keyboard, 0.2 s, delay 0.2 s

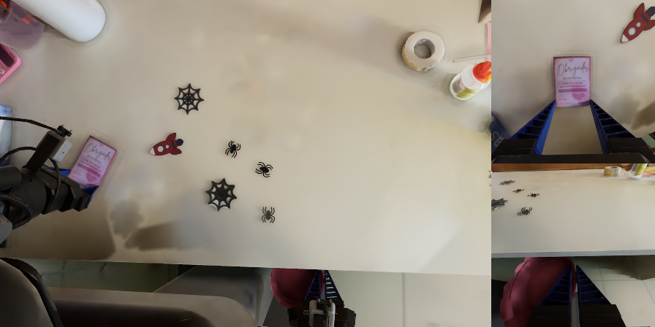R 23 889 -153, 0 53 85, 100 0 -1, 11. L -462 818 32, 12 96 24, 88 1 -47, 69. Camera 842, -15 99 7, 99 15 0

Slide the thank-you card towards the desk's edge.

R> x11 L> s29 q4 x40
